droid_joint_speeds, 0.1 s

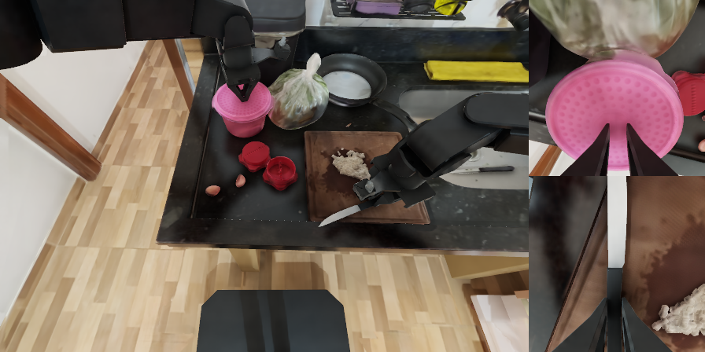R joints -68 51 98 -106 -44 49 49, 418 -203 32, -6 15 -99, 92 39 0, 14. L joints 87 -17 -110 62 85 -27 -65, 654 77 102, 4 -2 -100, -96 -27 -3, 16. Torso joints 14. Base. Camera 217 26 479, 50 1 -86, 0 -100 -1

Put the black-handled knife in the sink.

[0.00, 0.00, 0.00, 0.00, 0.00, 0.00, 0.00, 0.92, 0.00, -0.01, 0.00, 0.05, -0.09, 0.00, 0.09, 0.83, 0.000, 0.000, 0.000, 0.02]
